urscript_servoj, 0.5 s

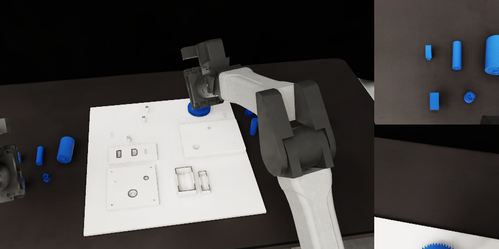R joints 10 138 111 -15 0 0, 603 -147 30, 73 13 -67, 17 -99 0, 30. L joints 6 84 47 -7 0 0, 365 287 68, 71 7 -70, 10 -100 0, 29. Camera -121 10 706, 69 -12 -71, -16 -99 0
servoj([0.1662, 2.4092, 1.9391, -0.2695, -0.0045, 0.0015]) # right
rq_move(150) # right
servoj([0.0996, 1.4666, 0.8187, -0.1289, 0.0011, 0.0032]) # left
rq_move(154) # left

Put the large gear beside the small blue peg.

servoj([0.1655, 2.3921, 2.0116, -0.3574, -0.0038, 0.0025]) # right
rq_move(255) # right
